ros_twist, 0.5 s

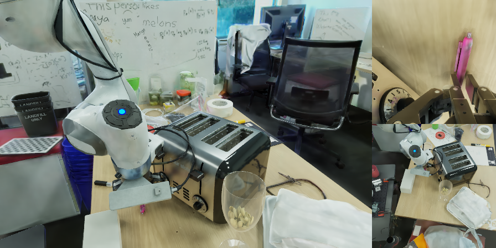R 450 236 18, 13 35 -93, -95 31 -1, 16. Camera 316 -277 504, 44 77 -45, 86 -51 -3

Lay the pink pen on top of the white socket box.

twist: {linear: {x: 0.001, y: -0.001, z: 0.004}, angular: {x: 0.00, y: 0.00, z: 0.00}}
gripper: {position: 0.000}
